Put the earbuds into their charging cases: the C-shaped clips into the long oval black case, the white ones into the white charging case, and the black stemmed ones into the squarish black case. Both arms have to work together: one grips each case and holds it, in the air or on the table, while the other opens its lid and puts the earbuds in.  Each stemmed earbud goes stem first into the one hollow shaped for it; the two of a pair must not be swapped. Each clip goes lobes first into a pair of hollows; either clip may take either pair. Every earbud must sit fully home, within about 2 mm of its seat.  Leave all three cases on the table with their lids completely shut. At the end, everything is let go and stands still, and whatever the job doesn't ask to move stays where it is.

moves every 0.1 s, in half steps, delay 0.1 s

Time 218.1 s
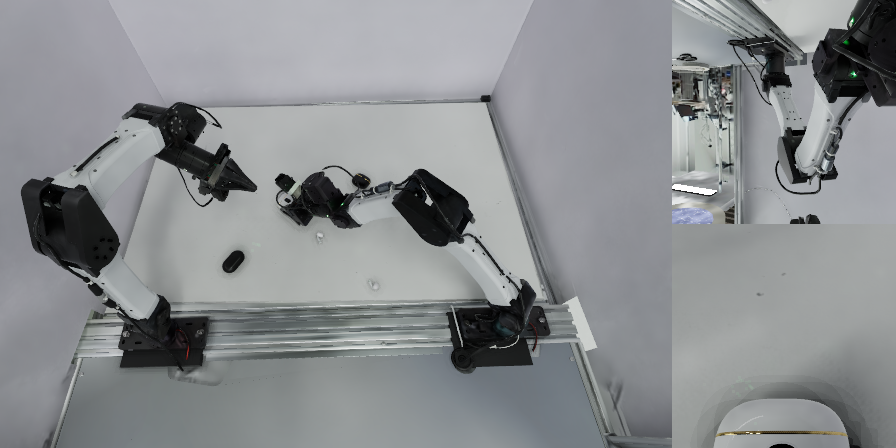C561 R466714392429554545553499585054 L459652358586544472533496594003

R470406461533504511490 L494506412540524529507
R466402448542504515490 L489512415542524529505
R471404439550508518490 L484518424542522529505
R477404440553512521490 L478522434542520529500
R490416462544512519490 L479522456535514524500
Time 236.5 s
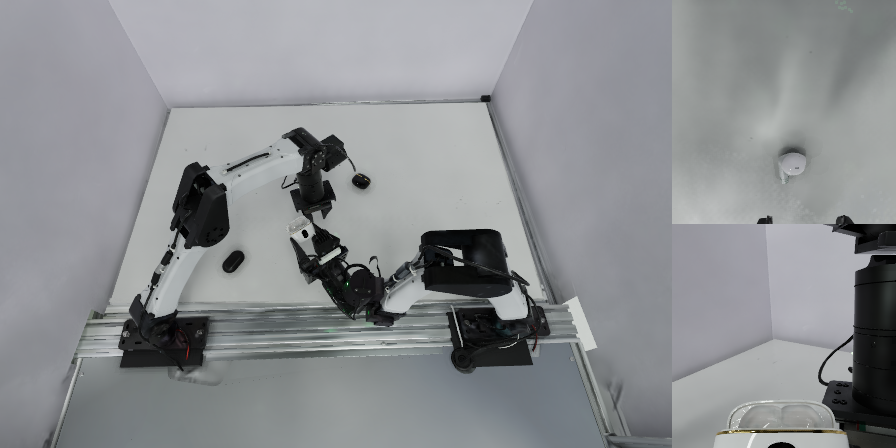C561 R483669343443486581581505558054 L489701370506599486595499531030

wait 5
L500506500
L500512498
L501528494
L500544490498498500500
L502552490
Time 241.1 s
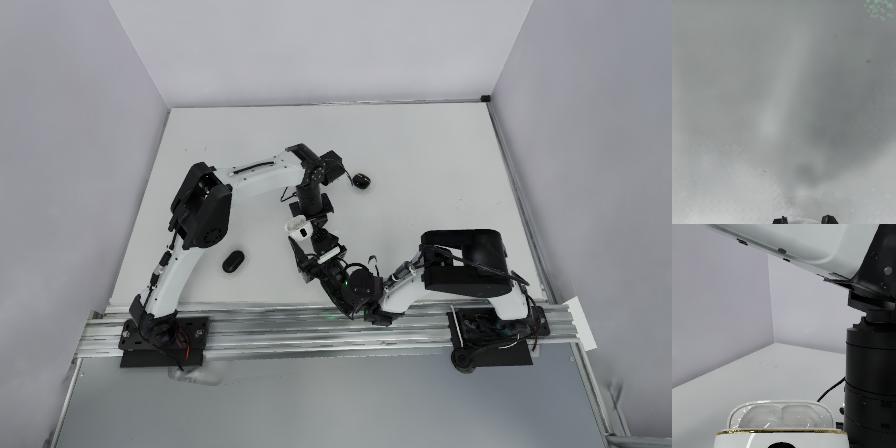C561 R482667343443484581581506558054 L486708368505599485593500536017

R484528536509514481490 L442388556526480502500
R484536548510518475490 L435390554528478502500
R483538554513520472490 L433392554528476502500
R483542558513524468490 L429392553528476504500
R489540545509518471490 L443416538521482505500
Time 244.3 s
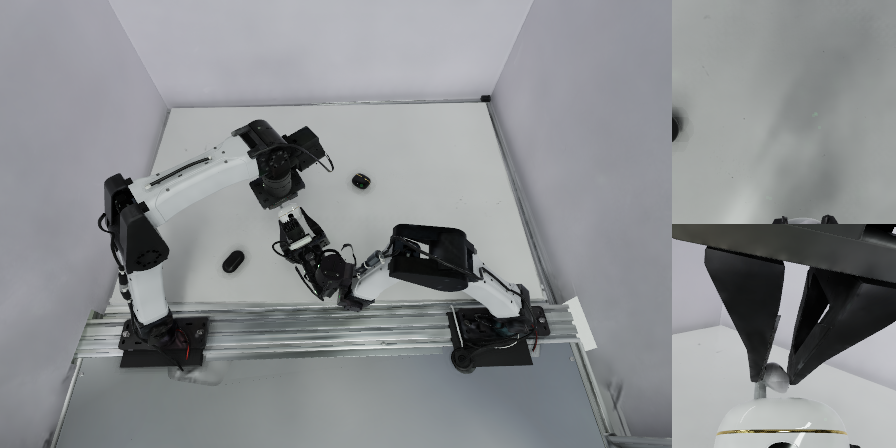C561 R475676359456486589589478541054 L468670367488595529585495552016

L499498496
L498512502
L497518508
L499516508
L501514506
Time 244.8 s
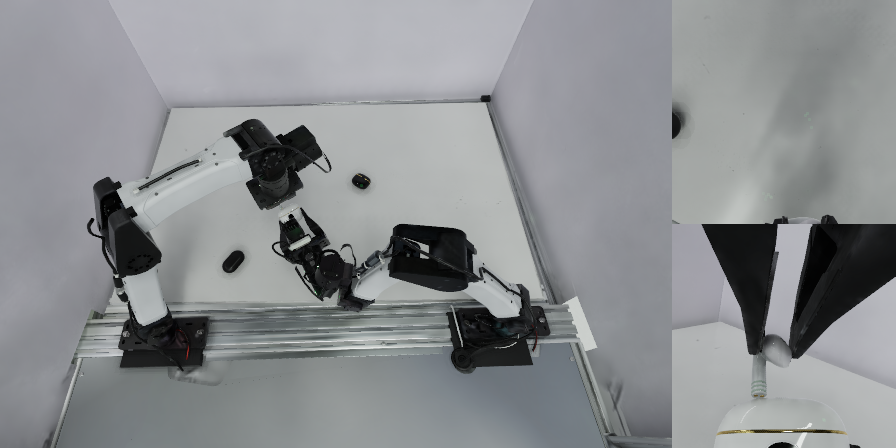C561 R475677359456488589589477540054 L468668365490595530586493551016

L501514506
L501512506
R500496500 L501512506
R502494500 L501508504
R502494500 L502504502
R502494500 L504498499
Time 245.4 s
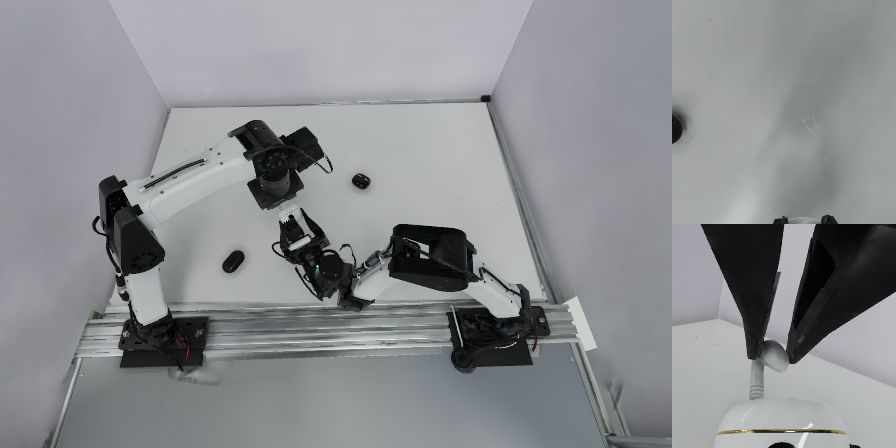C561 R475678359457488589588476540054 L468670366487595529586496552016

R502494500 L504498499
R502494500 L504498499
R500494500 L504498499
R500494500
R500496500
R500496500
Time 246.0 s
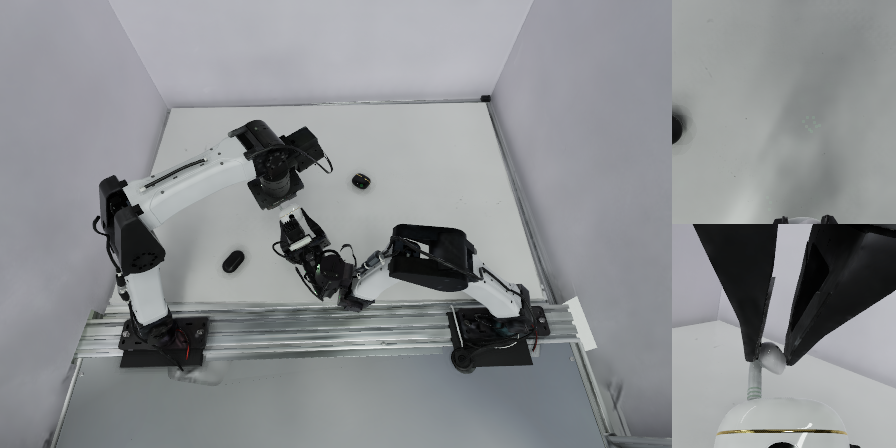C561 R476677359457488589589477540054 L468670366487595529586496552016

hold
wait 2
L497494504
L492490509
L483490520498500500500
L475486532498498500500
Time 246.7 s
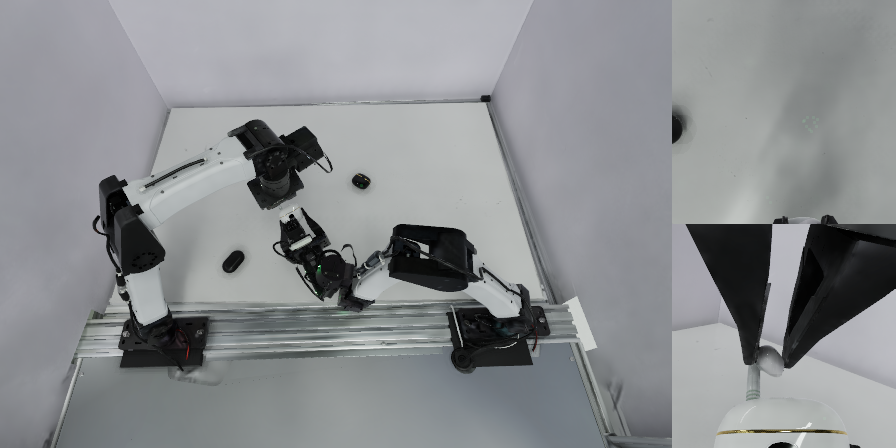C561 R476677359456487589589478541054 L467670366488595528585495552016

L458492550494498499500
R502504502 L443500564492498499500
R502504502 L451504551492502501500
R502504502 L452516549490504498500
R502504502 L456526546488508496500
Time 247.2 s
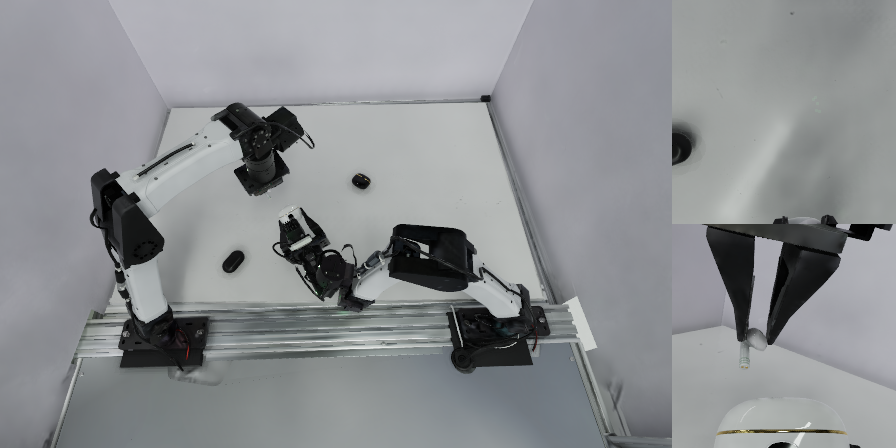C561 R475676358455486588588478541054 L458671375489597521582497557016

R502504502 L452532547487506494500
R502504502 L450552547483510493500
L455568541479516493500
L482584523475526492500
L502594511473532490500
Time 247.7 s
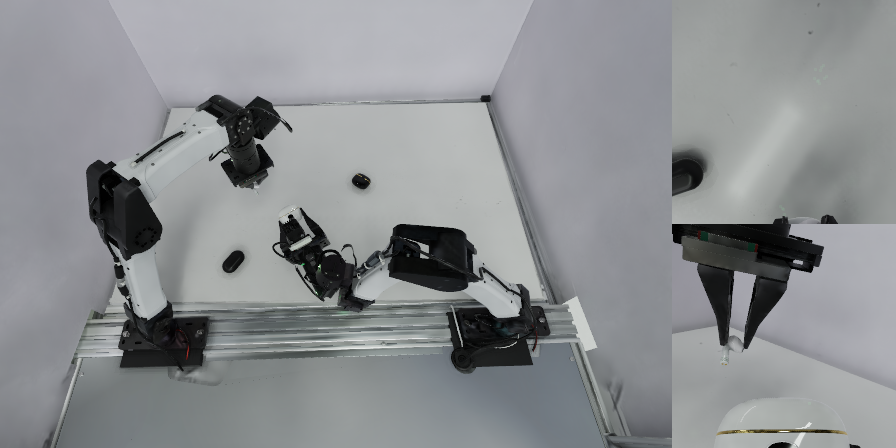C561 R475677358455487588588477541054 L449680382494599509583500555016

L514570502483528493500
L524566490483530491500
L529562484485532492500
L529562482485530494500
L530574476483532495500
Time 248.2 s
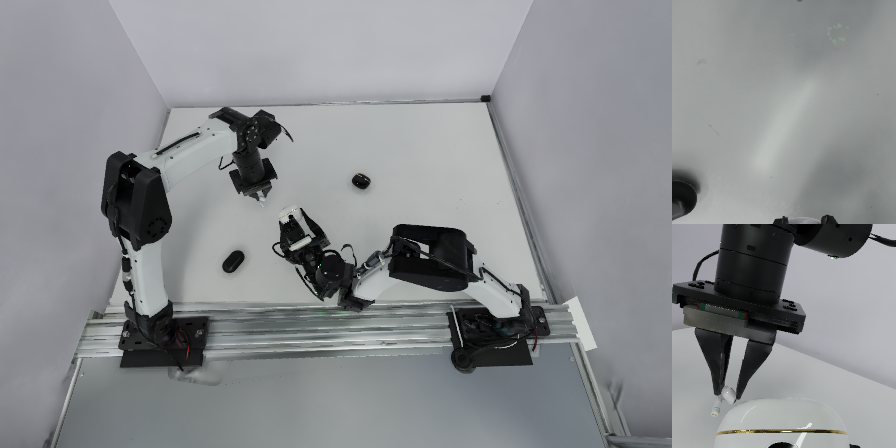C561 R475677359456487589588477541054 L452693381500600496591502542016

L528574476483530495500
L524566476485528494500
L519558481489524494500
L514548486493518495500
L512542490494516497500
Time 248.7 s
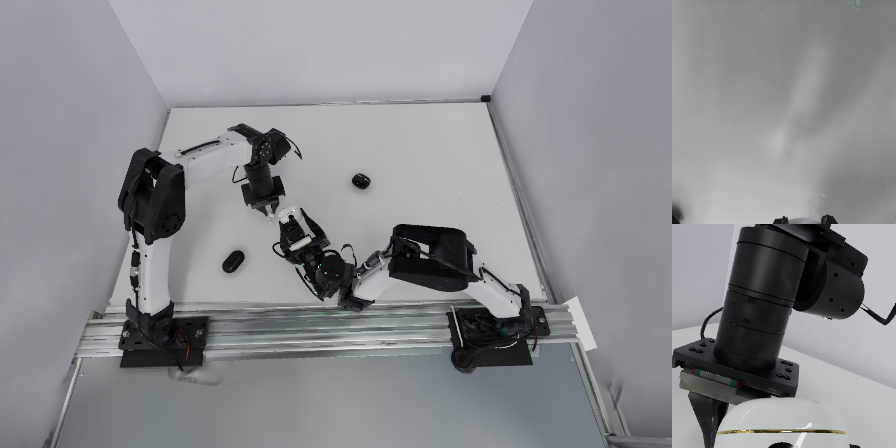C561 R475677359456487589588477541054 L456705377502599486595502530016

L509536491496514497500
L507528493496510497500
L503524494498508500500
L503522496498506500500
L501524496498506502500
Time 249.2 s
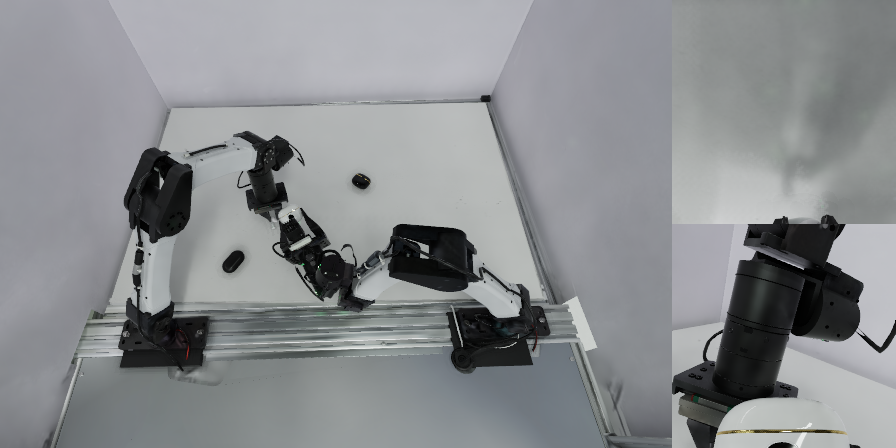C561 R475677359456487589588477541054 L458710376503599484596501526016

L499526494498506502500
L499524494498506502500
L499520494500506502500
L499514496
L499510496
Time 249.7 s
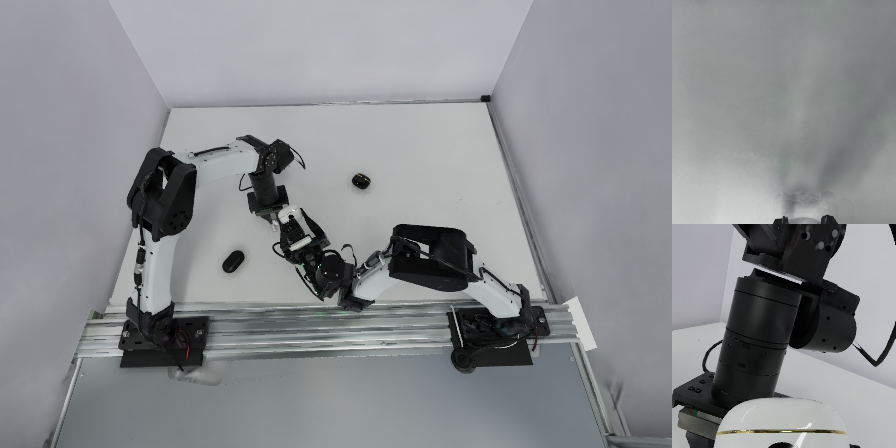C561 R475677359456487589588477541054 L458713376503599484597501526016

L498508498
L496506497
L497506495
L497506495
L496504497
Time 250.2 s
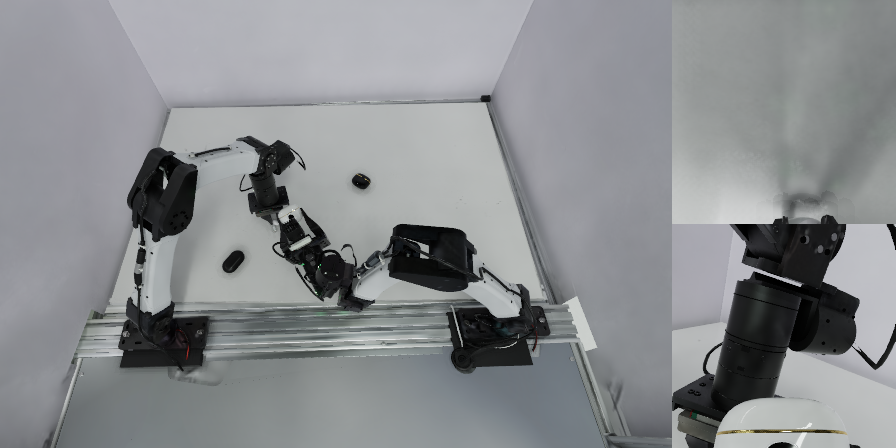C561 R475677359456487589588477541054 L458714375503599484597501524016

L496504499
hold
hold
hold
hold
L498498500500500500514
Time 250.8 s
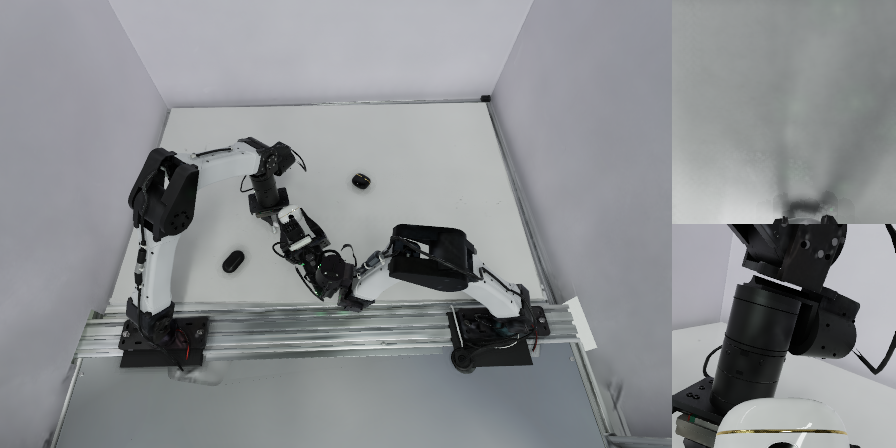C561 R475677359456487589588477541054 L458714375503599483597501523016

L500500500500500500513
L500498500500500500510
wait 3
L497492504
L497486506
L497470508
L498452510500498500500
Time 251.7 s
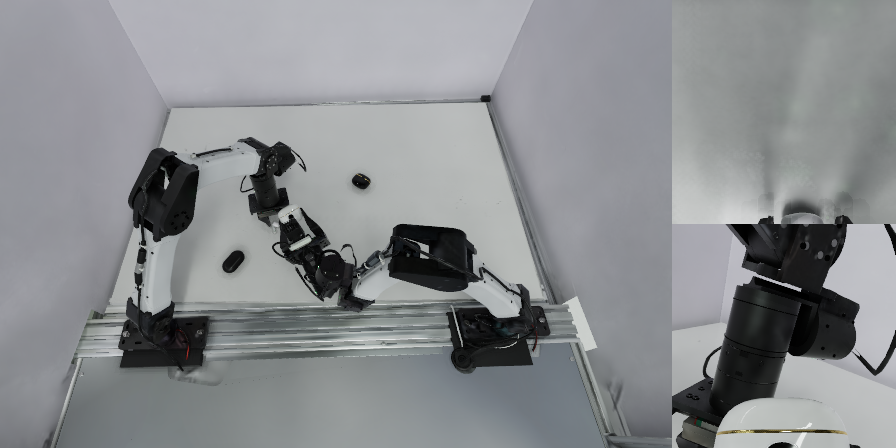C561 R475677359456487589588477541054 L458714375502598483597502523029

L497420518505494497500
L494396523509488495500
L484370526515478492500
L477346529522468487500
L474328526527460484500
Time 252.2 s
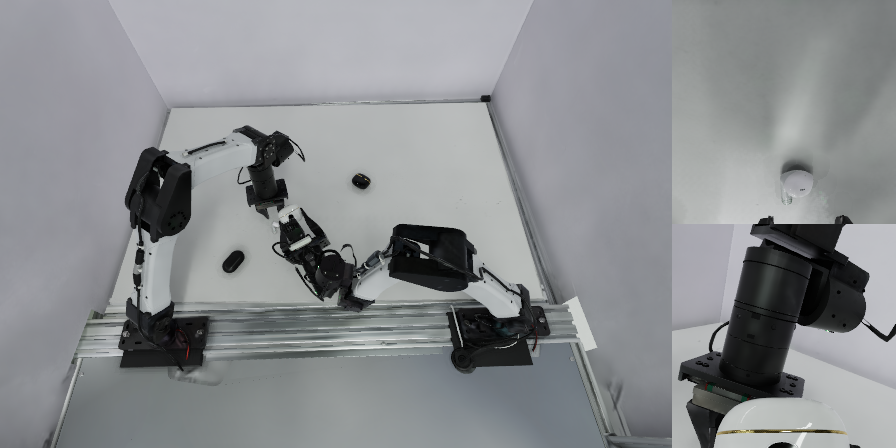C561 R475677359456487589588477541054 L457702377505599486596499527029

L474326520529456482500
L492344497525462482505
L512364476521468483505
L533394457512478486505
L549414445508488489500
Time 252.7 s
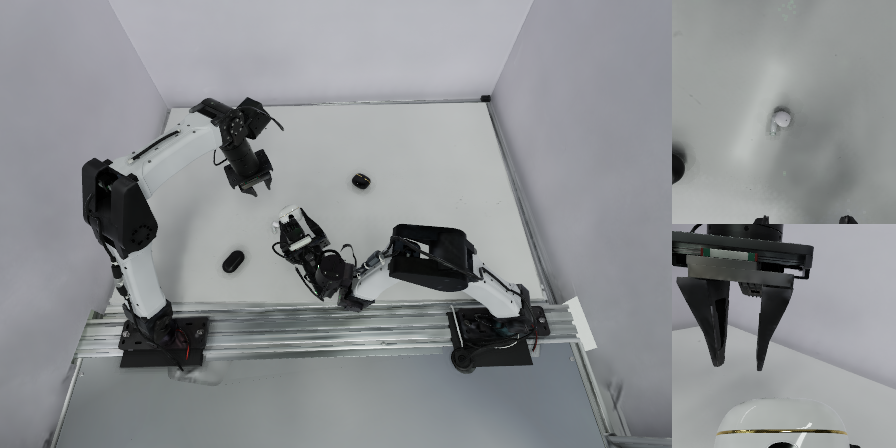C561 R475677359456487589588477541054 L456677377515599502589485544033

L558428440506494489500
L554440440506496491500
L545442446506494489500
L538444455506494489500
L530450464506494489500
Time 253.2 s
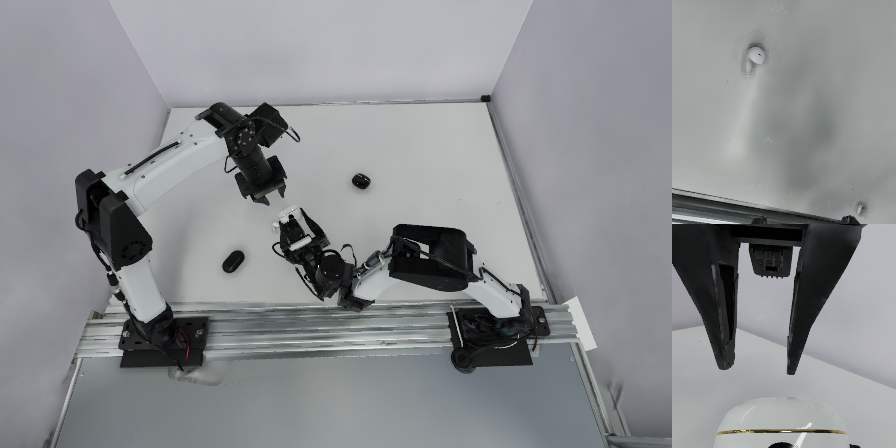C561 R475677359456487589588477541054 L467671366517598502590484541034

L520456475506494491500
L517460480506494491500
L515462482506496491500
L515462482508496491500
L515464482508496491500
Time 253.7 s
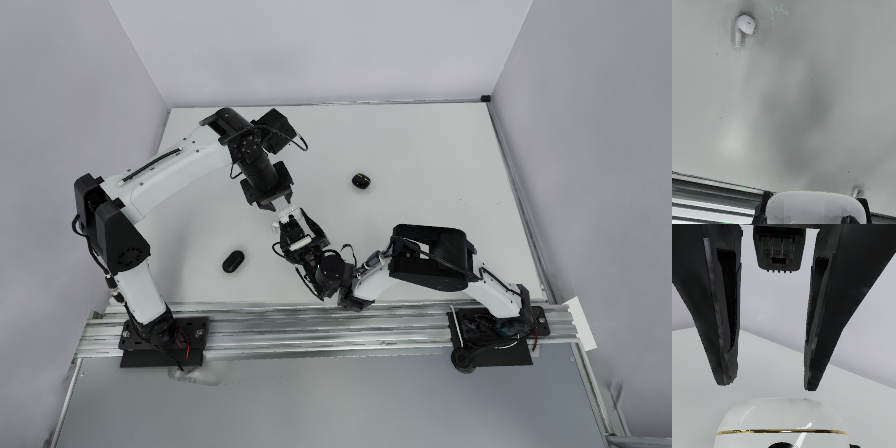C561 R475677359456487589588477541054 L470670361518598501590483541034

L513466484506496491500
L510468487506496491500
L508476491505494493500
L507480493505496493500
L505480493505496493500
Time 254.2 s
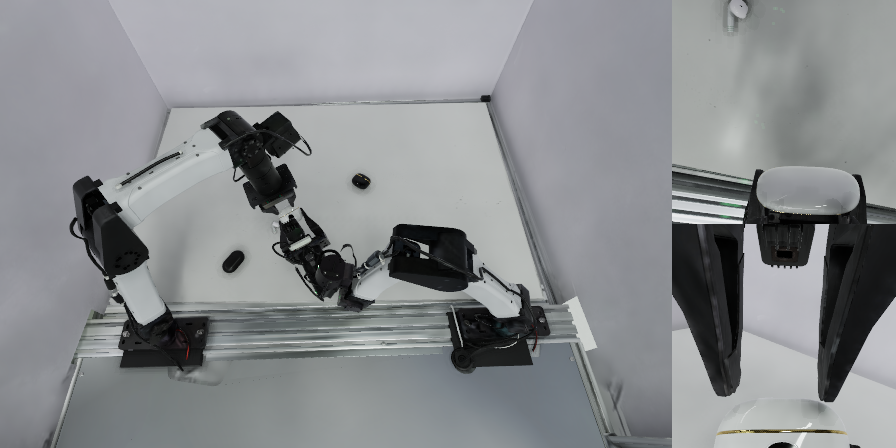C561 R475677359456487589588477541054 L472669359519598501590482540034

L503480496505496493500
L502478500505494493500
L504476501507494493500
L504476503507496493500
L504476503507496493500
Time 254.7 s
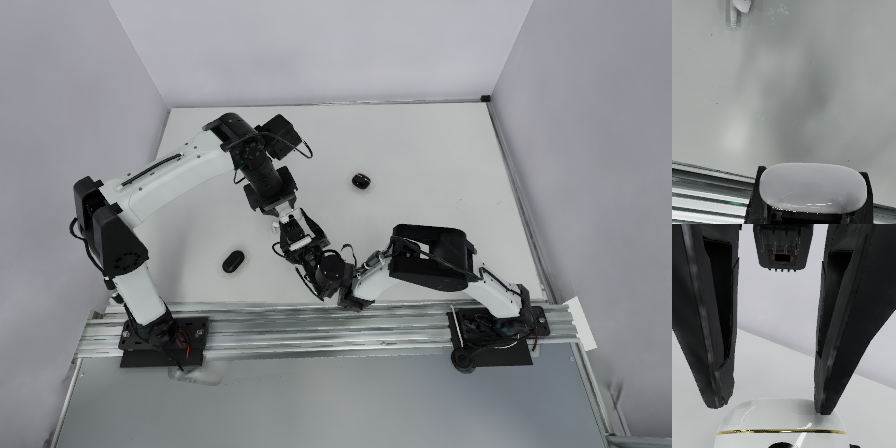C561 R475677359456487589588477541054 L472670358518598501590483541034

L502478502505496493500
L502484502505496495500
L502492502
hold
L502504502
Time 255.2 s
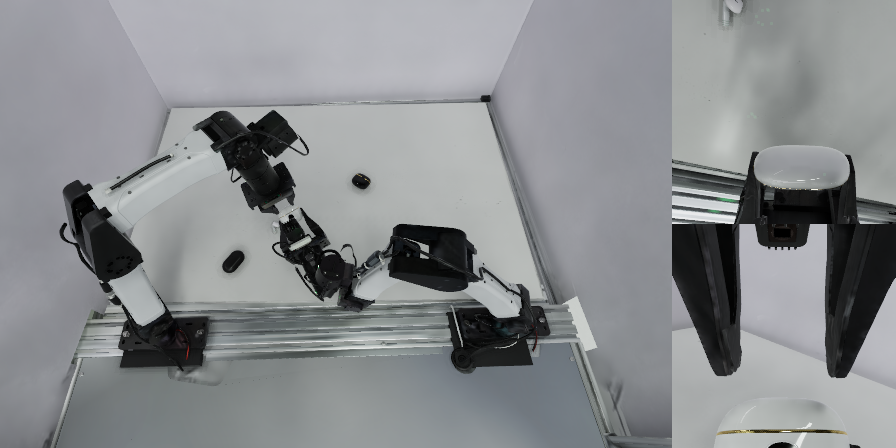C561 R475677359456487589588477541054 L472666358522598504588478542034

L502506500
L500506500
L500504500
L500504500
L500504500
L500504500
L500504500
L500504500
L503512494500502502466
L508522489500502502466
L510528487500502502481
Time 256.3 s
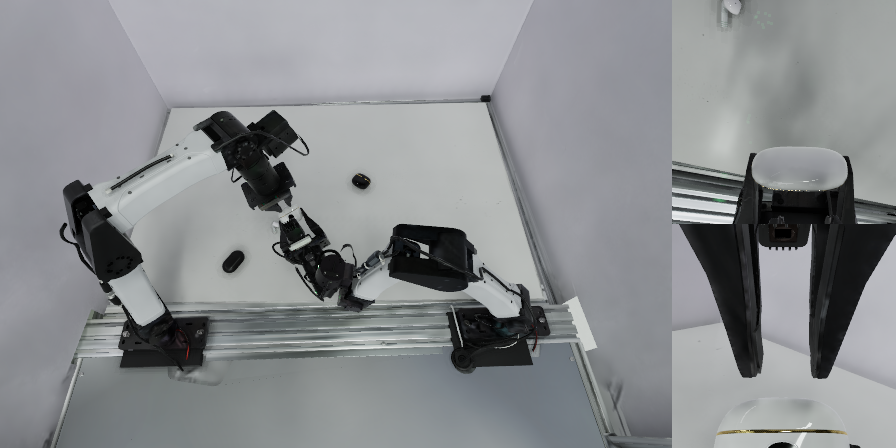C561 R475677359456487589588477541054 L473667357521598504589479542000

L511524494
L507514505
L504510513
L499512516
L499514516
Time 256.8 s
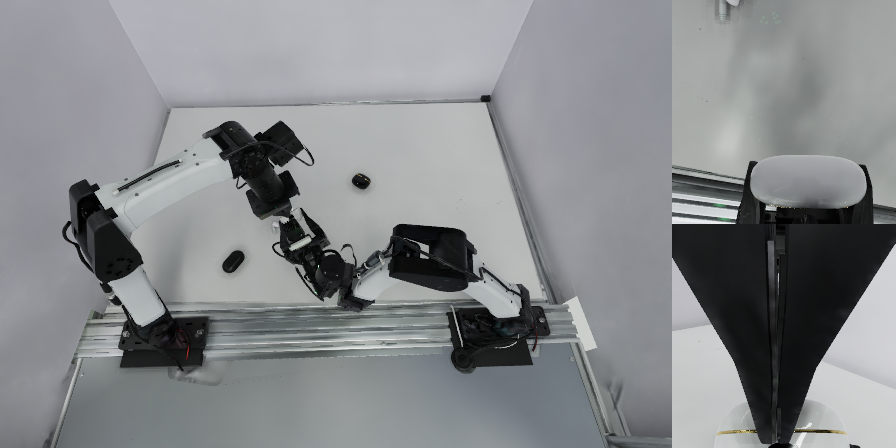C561 R475677359456487589588477541054 L474671356521598504589480540000

L497516518
L497514520
L495512519
L493512519
R499500496 L491514519
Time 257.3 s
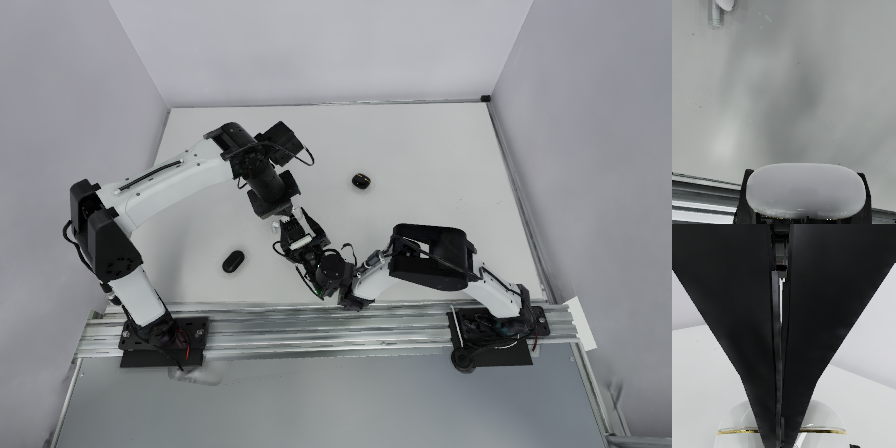C561 R476677359457487589589477540054 L474672358522597505589478541000

R499500496 L491514521
R499498496 L488516522
R499498496 L490516523
R499496496 L490518523
R499496496 L493522521
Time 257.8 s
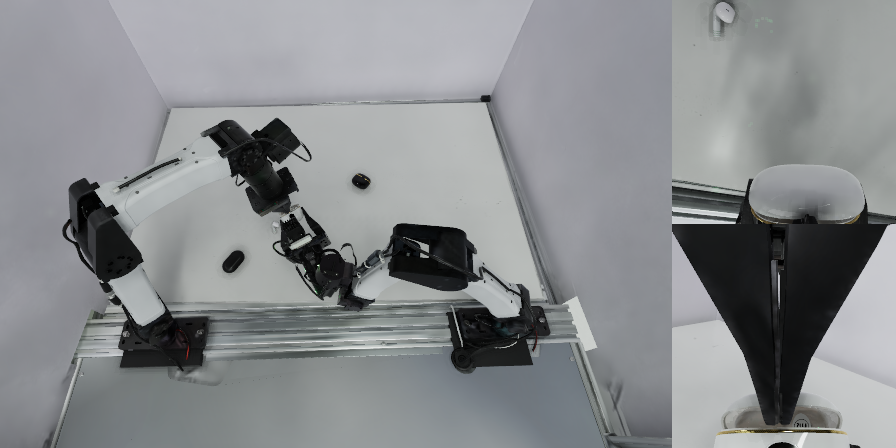C561 R476678359457488589589476540054 L473672360522597506588477541000

R498496498 L495524519
R498496498 L497526518
R498496498 L497528516
L497522516
L495516517
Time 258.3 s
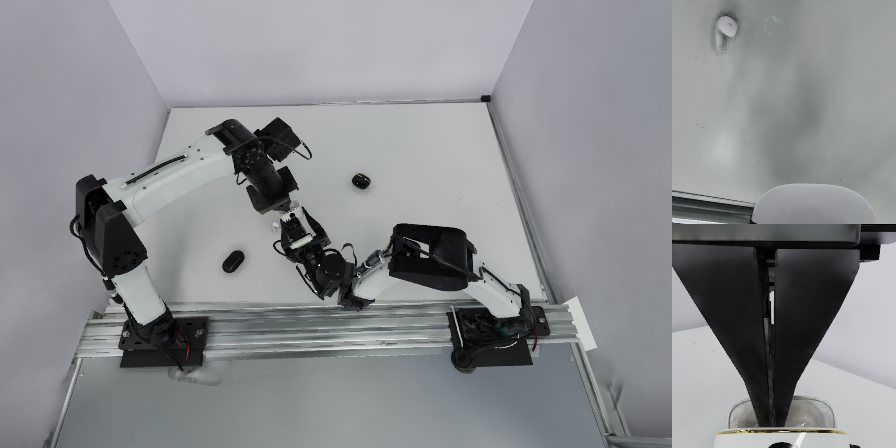C561 R476676359457487589589478539054 L472675363520598505589479541000

R498504500 L495516517
R498504500 L493512521
R498504500 L490508525
R498504500 L491506521
R498504500 L488488524
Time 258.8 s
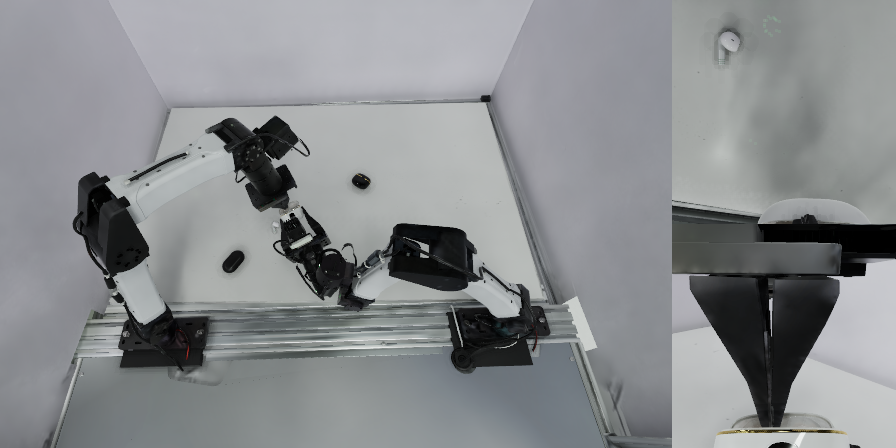C561 R476677359457487589589478540054 L470677365520598505589480542000

L486470526
L488470522
L492478513
L494492501
L496496497
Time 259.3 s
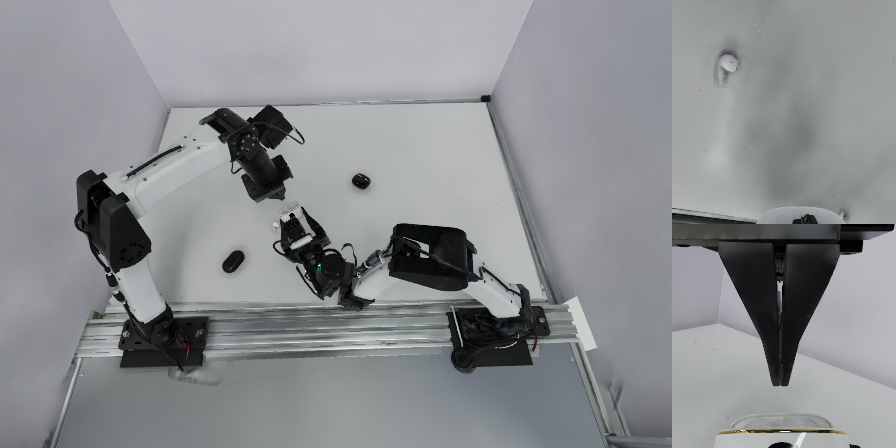C561 R476677359457487589589478540054 L469674369520598507588479542000

L498496498
L500496500
L502494502
L502496502
hold
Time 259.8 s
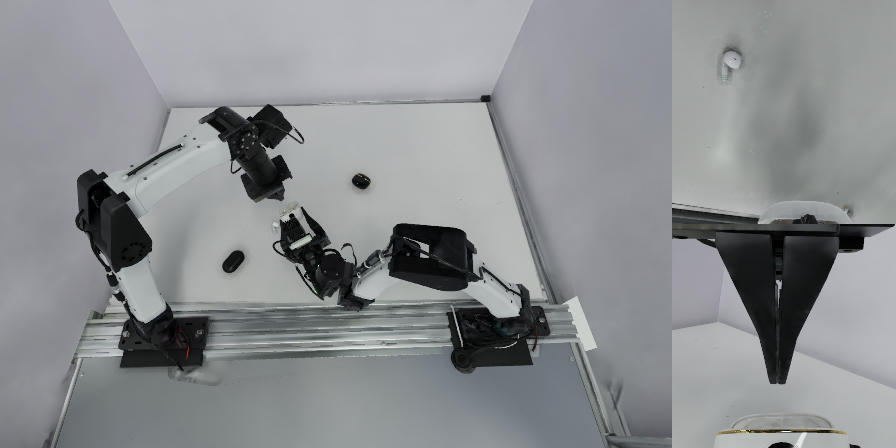C561 R476677359457487589589477540054 L469673369521598505589479541000

hold
hold
hold
hold
L495504505500500502514
L492508509502504502507
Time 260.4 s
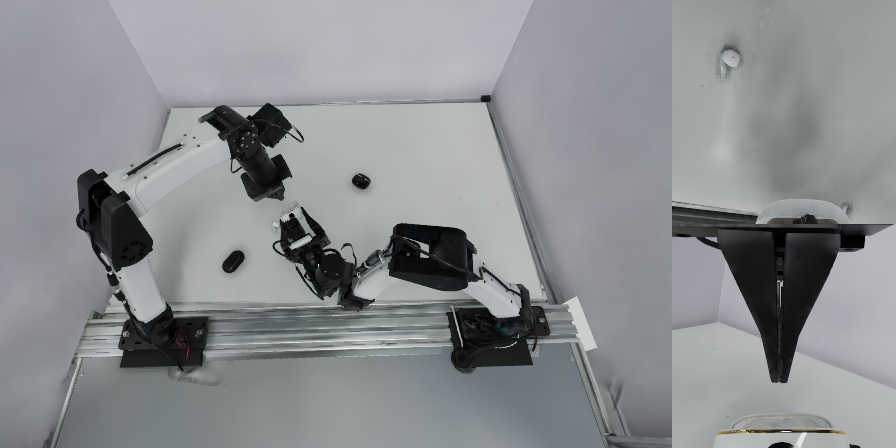C561 R476677359457487589589477540054 L469673369521598505589479541001

L483522520499510506509
L476534526499516508500
L469558531494520513513
L466572533492524515509
L474562524492522513506
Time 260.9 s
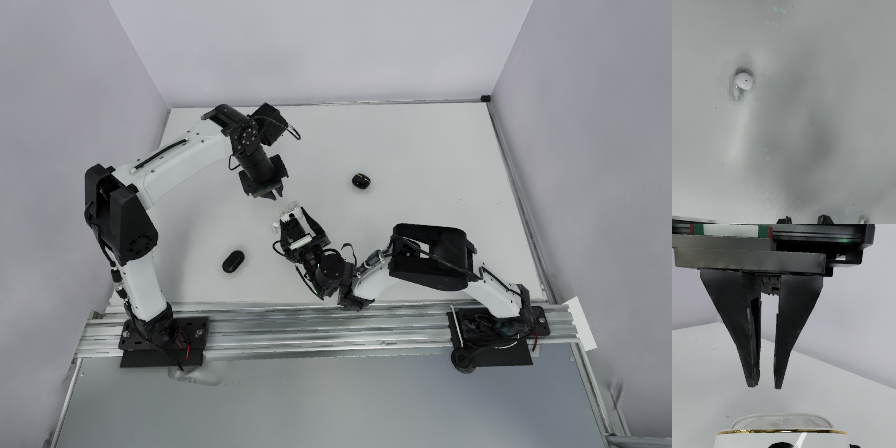C561 R476677359457487589589477540054 L464680374516599500592485535019

L477564519492522513507
L480560513492520511507
L480558511490518511505
L482550509492512509500
L485544508492510509500
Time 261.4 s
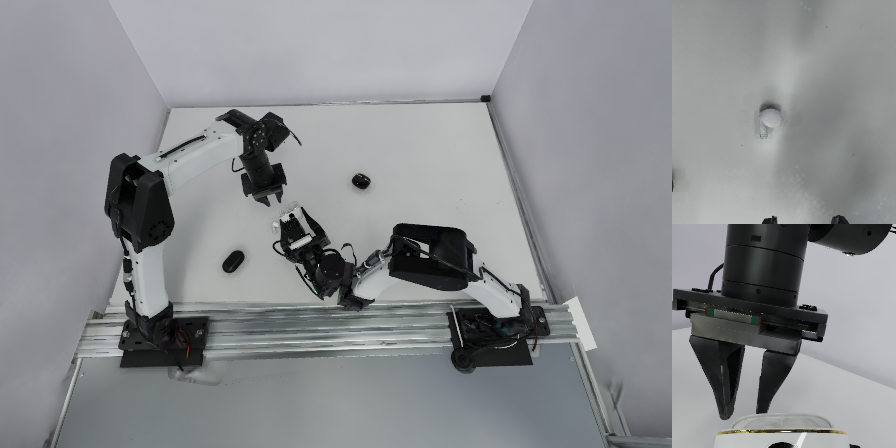C561 R476677359457487589589477540054 L460692377509599491596494526026

L487534504495508507500
L489532504495508505500
L489528504497506506500
L489524504497506506500
L491520505497504504500
